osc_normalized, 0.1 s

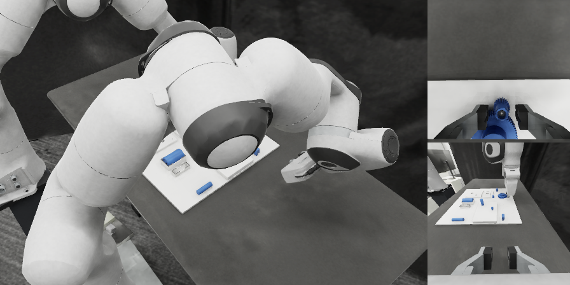R 559 -299 133, -1 71 -70, 100 2 0, 20. L 618 74 30, 0 0 -100, 2 -100 0, 34. Camera -78 -716 922, 45 54 -71, 76 -64 0

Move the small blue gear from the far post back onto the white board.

[0.000, 0.000, 0.000, 0.000, 0.000, 0.000, 0.49, 0.000, 0.000, 0.005, 0.000, 0.000, 0.000, 1.00]
